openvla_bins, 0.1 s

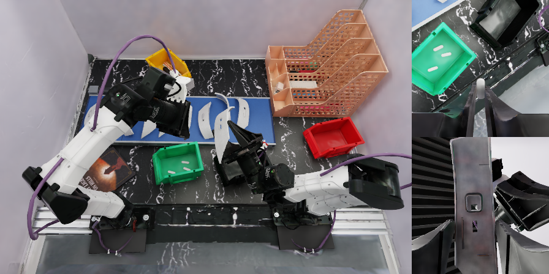R 50 -20 709, -46 -89 8, -69 41 60, 47. L -59 -13 775, 52 14 84, 81 23 -54, 8. Camera 946, 1 -49 -87

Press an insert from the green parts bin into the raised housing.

128 128 128 128 128 128 11 131 124 117 122 129 115 0
